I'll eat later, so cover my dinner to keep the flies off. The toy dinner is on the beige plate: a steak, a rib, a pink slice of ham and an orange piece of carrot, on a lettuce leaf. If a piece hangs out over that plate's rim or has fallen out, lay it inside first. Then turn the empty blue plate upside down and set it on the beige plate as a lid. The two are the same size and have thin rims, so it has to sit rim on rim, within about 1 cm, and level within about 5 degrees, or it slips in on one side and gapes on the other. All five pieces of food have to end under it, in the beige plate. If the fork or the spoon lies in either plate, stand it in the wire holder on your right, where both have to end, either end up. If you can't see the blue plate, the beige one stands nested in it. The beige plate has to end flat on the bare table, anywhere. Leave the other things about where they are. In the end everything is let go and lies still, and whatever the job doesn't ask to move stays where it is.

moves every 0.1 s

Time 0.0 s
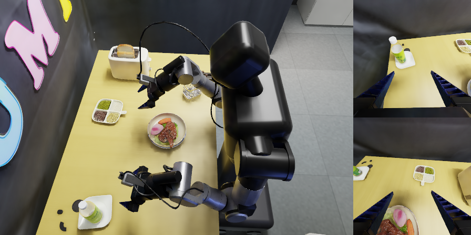C557 R451743430420559490489502599104e556736438 L447743320420559513516501599103e552737306

R514502500501500492500 L509502509499499492500
R527504500502499484500 L519503517498498485500
R529499501503499483500e472490527 L520498524499499484500e462492495
R529500501503500483500e473471576 L520500524499499483500e455480463
R530501501504499483500 L520501521497499484500
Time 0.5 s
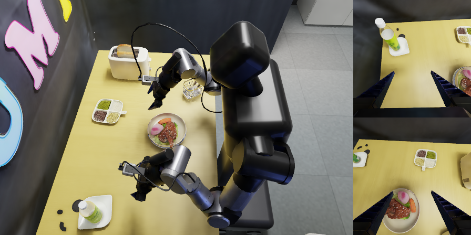C557 R465745429440580491490504599104e546729454 L457745330439579510512497599103e535730299

R533504504506497481500 L521502519496499483500
R531503504505497481500e472440555 L524504517495499481500e436421447
R530503504505499482500e475447536 L523503515494498481500e445432478
R529503504504499482500 L519501516495498483500
R530503502503499482500 L519502519497498483500
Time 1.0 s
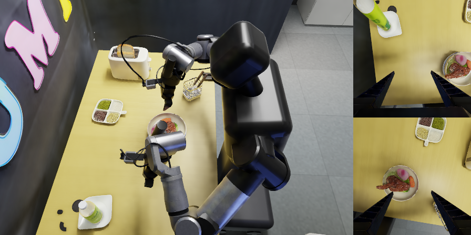C557 R483747430472596495487501599104e533703479 L470747341469595504508498600103e510702282

R516502503502500490500e489472510 L510501510498499491500
R513502503503500491500e491479506 L509500509498499493500e487483506
R519502502502500488500 L514501512499499489500e485483510
R518501501502499489500 L510500511499499490500
R510501501501500494500 L506501507499499494500
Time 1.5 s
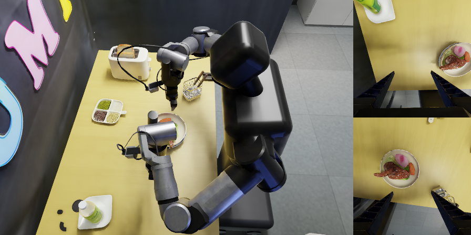C557 R492748430490600498487500599104e528695481 L475747346486599502506499600103e502695287

R503500502e497483506 L506501506499499495500e492486504
R501500501e498480508 L507501506499499494500e492482502
L504500504499499496500
L504501504499499496500
Re498484504 L505501505499500496500
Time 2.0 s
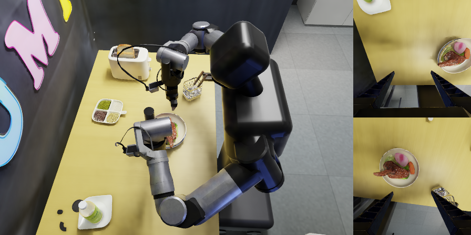C557 R492748430491600498487501599104e528689483 L479748349495600501504500600103e499691290

Re498478506 L505500504499500497500e494482501
L505500504500500497500e494478499
L502500502499499497500
Re498480504 L502501502
Re498480504 Le498490500
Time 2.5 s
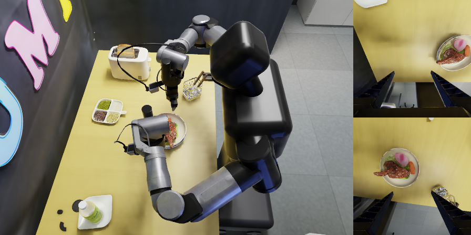C557 R492748430491600498487501599104e527684484 L481748351500600500504500600103e497686291

R499500502 Le498490498
L498499498
hold
hold
hold
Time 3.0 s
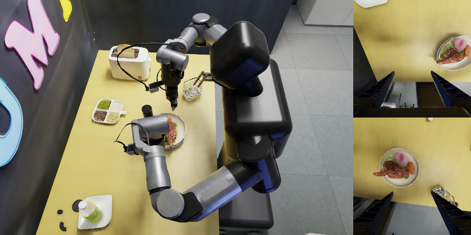C557 R492748430491600499487500599104e527682485 L481748351500600500504500600103e497683291

hold
hold
hold
hold
R500500499500504500493
R500500499499509500493
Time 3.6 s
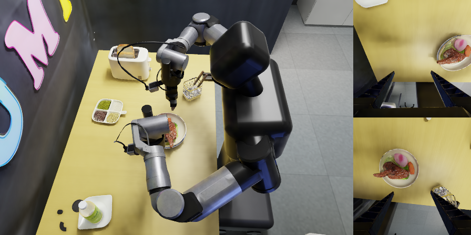C557 R492748430491600499492500600099e527681485 L481748351500600500504500600103e497683291

R501502496498514501489
R501504493497517501492e501494502
R501506489497517501489e498495500
R501506487497518501492
R502508483497517501488
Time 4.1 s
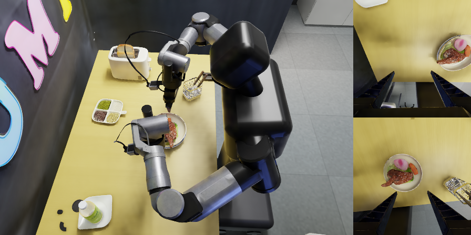C557 R492750425488599497526506596081e526681484 L481748351500600500504500600103e497683291

R503510481497517500492
R504511479497517500489
R503512479497517500492
R504513478497517500488e492510490
R504514478497518500492e491510489
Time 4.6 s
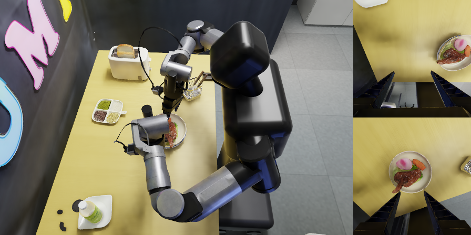C557 R493756415486599496558511581063e522688479 L481748351500600500504500600103e497683291

R502513476497517501489
R502514476497517501492
R503515478497517501489
R503516479497517500492
R503516481497517500492
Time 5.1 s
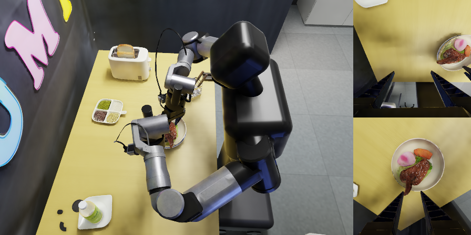C557 R492763403482598495581517555046e519697472 L481748351500600500504500600103e497683291

R502514485497516500500e497511490
R503510491498510499500e497502495
R500508493499508500500
R499508493499510501500
R501509494498510500500
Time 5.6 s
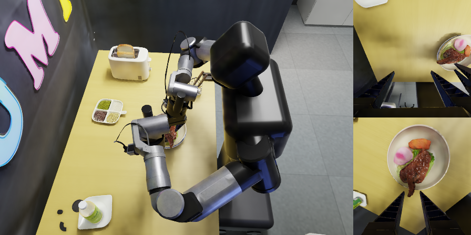C557 R492768398481598496591519538043e518701468 L481748351500600500504500600103e497683291

R501507496499507500500
R501506497499506500500
R501506498499507500500e499500499
R500507498499508500500e499499499
R498506498499507501500
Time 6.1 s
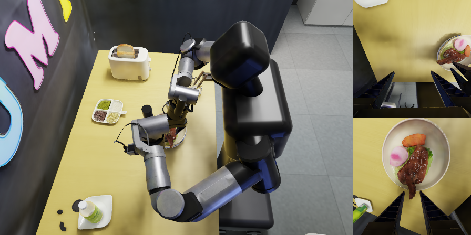C557 R492771397480598496595521522043e519703467 L481748351500600500504500600103e497683291

R499505498499507500500
R502504498499503499500
hold
hold
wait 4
R498507500500494501500
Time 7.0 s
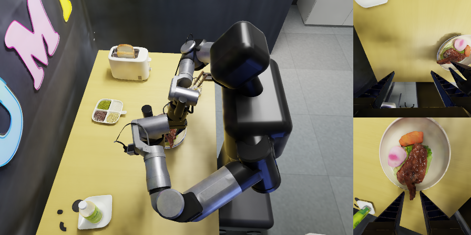C557 R492773397480598496596520518043e519704467 L481748351500600500504500600103e497683291

R497513500500487501500
R498518503501488499500
R497519501501490499500
R498516501500495499500
R499512500
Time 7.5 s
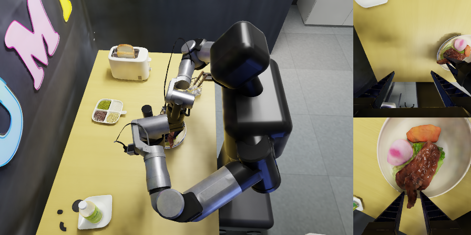C557 R490781396481598492591521536043e520704468 L481748351500600500504500600103e497683291

R500506500500500500460
R501502499500500500460
R501500500500500500473
R501500500500500500475
R501500500500500500475
R501500500500500500475
R501495500
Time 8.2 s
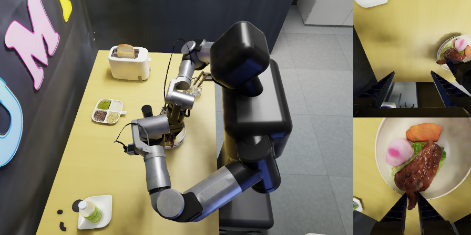C557 R490782396481598492591521536026e521705468 L481748351500600500504500600103e497683291

R501490500
R505488510
R510487520
R515491526
R515493524e522493522
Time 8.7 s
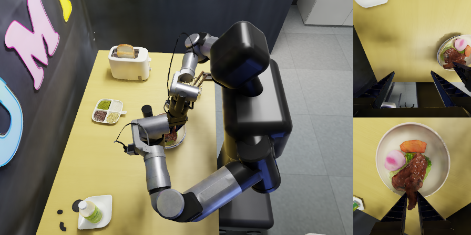C557 R495777405481598492591521536026e525700476 L481748351500600500504500600103e497683291

R514495521e521495518
R508497514
R505497511
R506497511
R506498510
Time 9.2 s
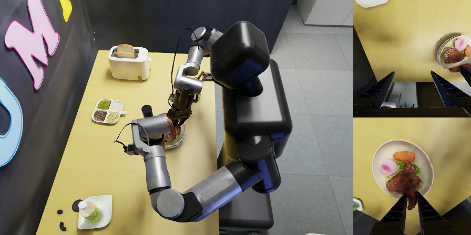C557 R499775412481598492591521536026e532697482 L481748351500600500504500600103e497683291

R505498507
R504498506
R503498505
R503498505
R503498505
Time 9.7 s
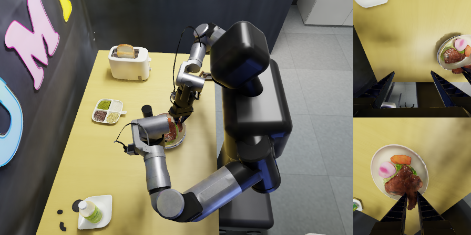C557 R501775415481598492591521536026e535694485 L481748351500600500504500600103e497683291

R503499505
R502499503
hold
hold
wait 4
R501510501500502500490
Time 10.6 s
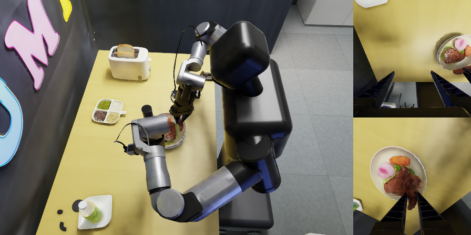C557 R502774416481598492591521536026e536693486 L481748351500600500504500600103e497683291

R501521502500504500490
R502524502501503499490
R502521501 Le498482497
R501515500 Le497479497
R501511501 L499500498
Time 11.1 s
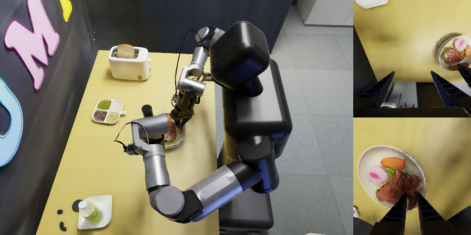C557 R502784417480598493592521533026e538698485 L480748351500600500504500600103e496679290

R500506500500500500514
R500503500500500500508
R500501500500500500506
hold
hold
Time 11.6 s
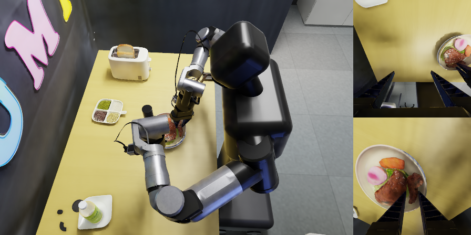C557 R502785417480598493592521533034e538699485 L481748351500600500504500600103e496679290

hold
R502492501 L502502505502496500479
R503483501 L505504510504492500479
R502477502 L509510519504492501468e499501504
R501476502500499500500 L512513527504492501477e496504511
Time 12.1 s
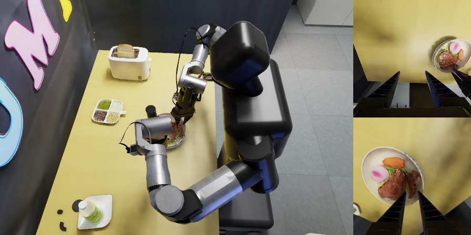C557 R504779417481598493592520533034e538695486 L483751357499600505492495600068e496679291

R501476503 L515515530504493501489
R499484502e502496503 L510510519503496500500
R496488504502495499500e499496501 L511511518502497500478
R496487507503491497500 L511515525502494501478
R489484510503491499500 L515518529503494500489
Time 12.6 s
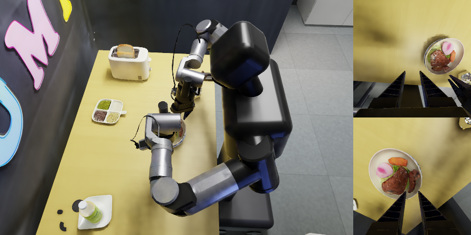C557 R504771420485599494589516542034e536691487 L489757370496599510481490598041e495685298

R491490508502495499500 L510512518502496500500
R491492508503495499500 L509513517502497500482
R491491510504492498500 L510518524503495500482
R488490510504491498500 L513521527503494500491
R491493507502494499500 L508514516501496500500
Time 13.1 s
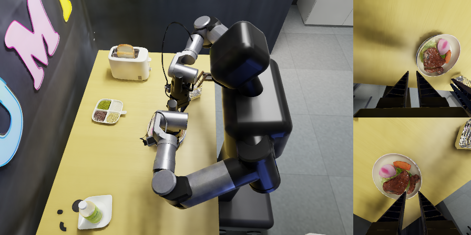C557 R501767423489599497583510554034e533686487 L494765381495599514473485595023e495691305

R492493507502494499500 L507517514502495500500e506519509
R491492509503492497500 L505525517504492501500e509525508
R489492510504492498500 L508526517504492499500
R491493506503495499500 L505519512502494500500
R492492507503493498500 L502509506
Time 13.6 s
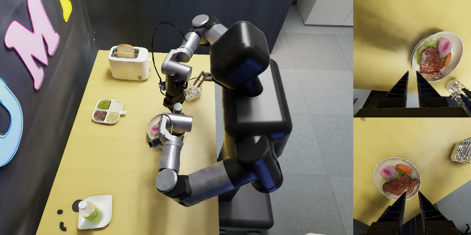C557 R497763427494600501575504566034e529684486 L496775389492598518462480590023e498701310

R491491510503490497500 L501503502
R490491509503491497500 L500501500
R493494505502496499500
R495496504502497499500
R496495505502495498500
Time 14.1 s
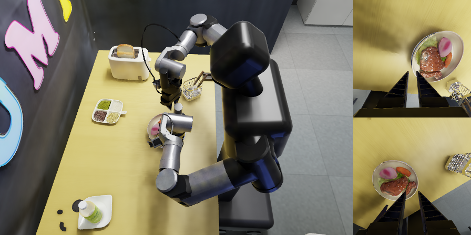C557 R494760431498600505566498575034e526682484 L496775389492598518462480590023e498701310

R495495504501495499500
R495496504501496499500
R496496504502496499500
R496496504502496499500
R497496504502496498500
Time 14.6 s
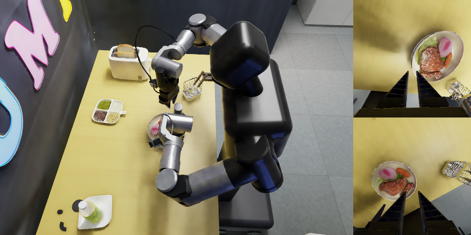C557 R492758433500600507560495580034e524681483 L496776389492598518462480590023e498701310

R497497502
R498498500e498493500
Re500493501
R499499502
hold
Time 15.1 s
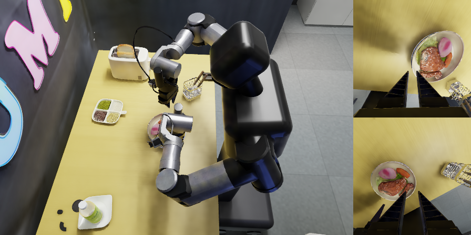C557 R491758433500600508558493581034e523679483 L496776389492598518462480590023e498701310

hold
L499510502
L498520504
L498522503
L498519502
L499514501
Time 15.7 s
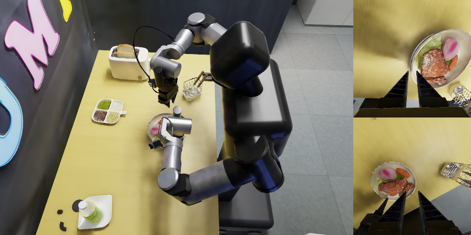C557 R491758433500600508559493581034e523679483 L496784391492598518462480590023e500705312

L499510500
L499504500500501500476
L499501500500500500476
L499500500500500500491
hold
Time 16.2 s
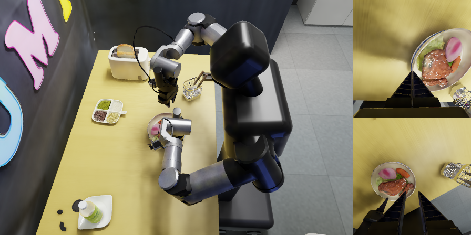C557 R491758433500600508559493581034e523679483 L496786391492598519462480590003e500705312

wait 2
L499495499
L500490499
L499482499
L499476500
L499474496e498495493
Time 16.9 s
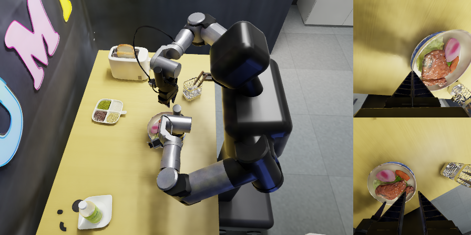C557 R491758433500600508559493581034e523679483 L496779390492598518462481590003e499703311

L500474492e499496489
L500484494
L499494500
L499498501
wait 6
L501499493
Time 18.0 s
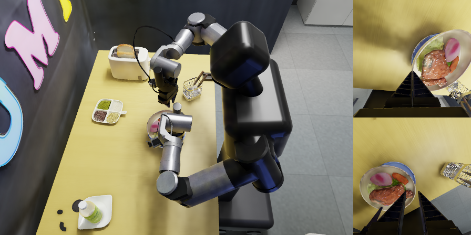C557 R491758433500600508559493581034e523679483 L496773388492598518462480590003e498702309

L501498486
L502499475
L503500468
L503501466
L504502467
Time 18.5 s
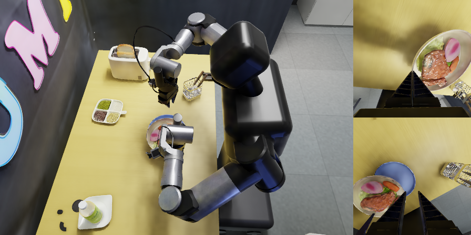C557 R491758433500600508559493581034e523679483 L496773373492598518462480590003e502700294

Re500493501 L503502472e514502472
Re500493501 L503502472e516501472
L503502467
L502502471
L503502472
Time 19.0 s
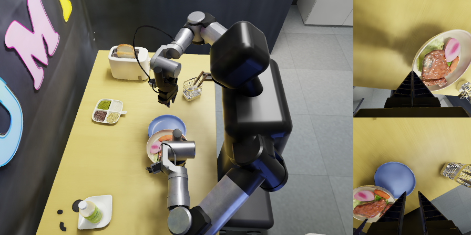C557 R491758433500600508559493581034e523678483 L497774357492598518462480590003e509697279

L503502469
L503503471
R500500498500497500500 L503504472
R500500496501494500500 L503505468
R500500496501494500500 L503504473e520494481
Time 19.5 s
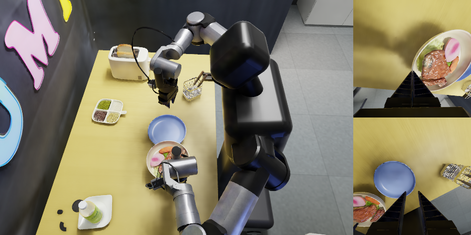C557 R491758433500600509556493583034e522678482 L498775342492598518463480591003e517691267

R501502487501490499500 L503506474e520495483
R501503479502486499500 L503509469
R500502482501489499500 L503508475
R500504479502490499500e481500482 L503507478
R501507470503488499500e475503473 L502509475
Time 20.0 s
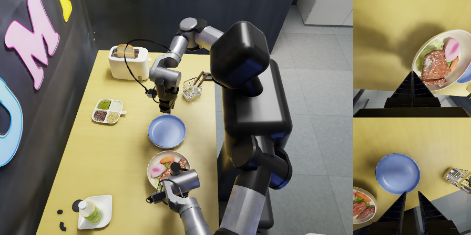C557 R492760422500599512537489592034e514681473 L499779328492598519463479591003e527685258

R500506470502488499500 L502510474
R500507472502489499500 L503509478
R500509469502489499500 L503510478
R501509467502488499500 L503511477
R500511469502488499500e482500466 L503511480
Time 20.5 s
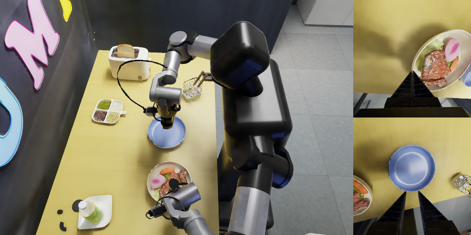C557 R492764405499599515517486598034e504686457 L500783316492598519463480591003e533681255

R500513469502488499500e484498465 L503512482
R499513470502489499500 L503512484
R499517471502488499500 L503510490
R499521473502486499500 L502509496
R500517480502489499500 L501507500
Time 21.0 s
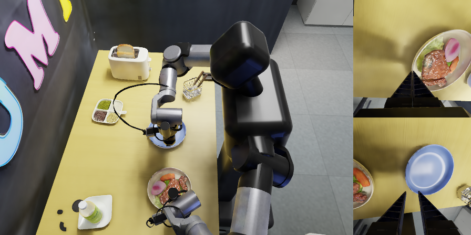C557 R492773391497598517494482598034e499689440 L500788311492598518462480590003e534681254

R499522488502488499500 L501506500
R498530492503484499500e500508479 L501506500
R501520497502491499500e500504487 L501504500500500499520
R500505500 L502502500500500499520
L502501499500500500513e504504499
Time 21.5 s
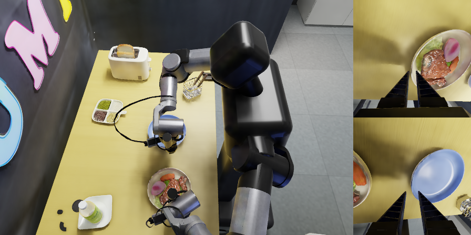C557 R492781388496598520479480596034e498691433 L500789312492598519462480590021e534682254

L502502498e504504499
L502502499
L502501499
hold
L501491498
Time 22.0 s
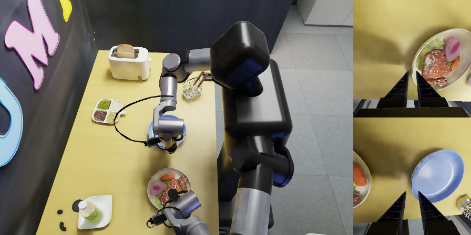C557 R492781388496598519479480596034e498691433 L501790312492598519462480590022e535682254

L501481496
L502472494499500500506
L502467494500500500506
L501474496
L495475503498505500511
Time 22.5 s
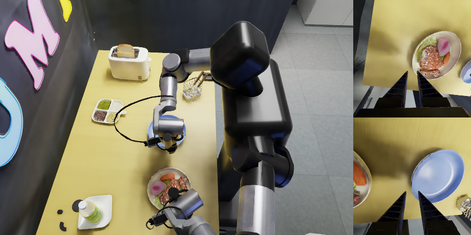C557 R492781388496598519479480596034e498691433 L502776309493598518462481591029e537671252

L491470510496509500511
L489474511497507501506
L487479515496509500512
L483479519495513499511
L484483516497510500506
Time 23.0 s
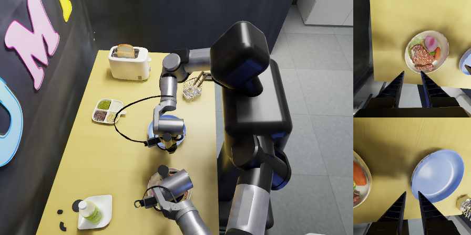C557 R492781388496598519479480596034e498691433 L496764316497599511479489597048e528673256

L485485515496509500511
L487484516495510499511
L486484516497509500506
L491491508498505500500e489508509
L493494507498504500511e490508508
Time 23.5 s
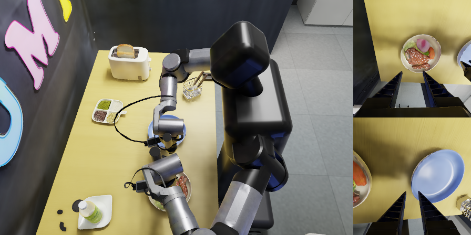C557 R492781388496598519479480596034e498691433 L490758322499600505493495600061e518677263

Re498495498 L494493507498505500511
Re498495498 L493492507498505500506
L495494506498504499500
L496496505499503499500
L497497504499502500500
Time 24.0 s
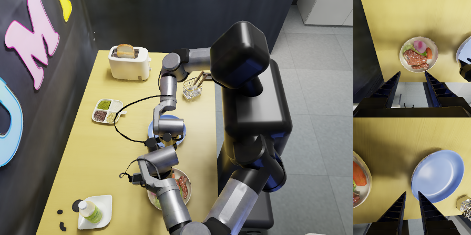C557 R492781388495598519479480596034e498690433 L487754326500600502500498600069e513679267

L498497503499502500500
L498496503499502500500
L497496503499502499500
L498498502499502499500
hold
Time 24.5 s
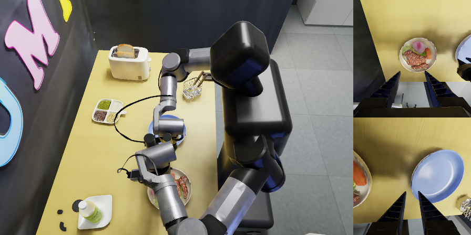C557 R492781388496598519479480596034e498690433 L486753327500600500503500600069e510679269

Le499495500
Le499495500
hold
hold
hold
R499510501
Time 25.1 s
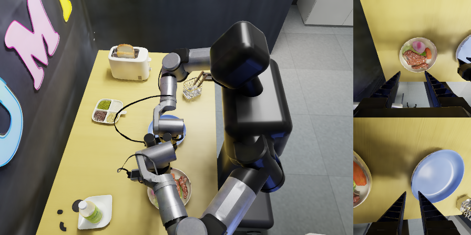C557 R492782388495598519479480596034e498690432 L486753327500600500504500600069e510678269

R499520503
R501522504
R501519504
R500514503
R500510502
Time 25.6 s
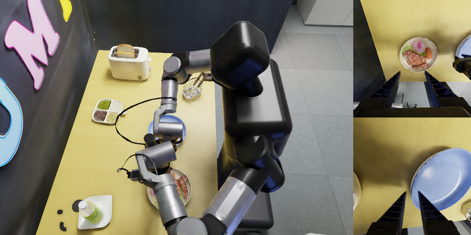C557 R491790389495598519479480596034e499694432 L486753327500600500504500600069e510677269

R500505500500500500466
R501503500500500500466
R501502500500500500482
hold
hold
hold
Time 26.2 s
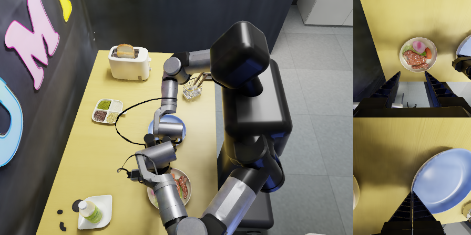C557 R491791389495598519479480596004e500694434 L486753327500600500504500600069e510677269

R501492500496500500498
R501482499492501500498
R497472499486502500498
R496468497482503501498e509489549
R494467499482503501498e514491550
